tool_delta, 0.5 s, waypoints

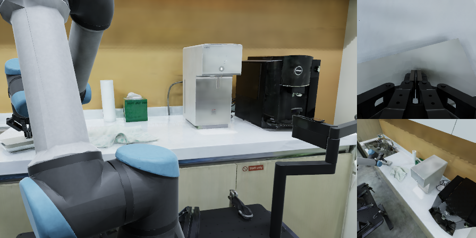R -559 272 976, -24 86 45, 88 0 48, 1. Camera 326, 0 22 98, 100 0 0

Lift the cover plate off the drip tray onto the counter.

R524496497500500499499
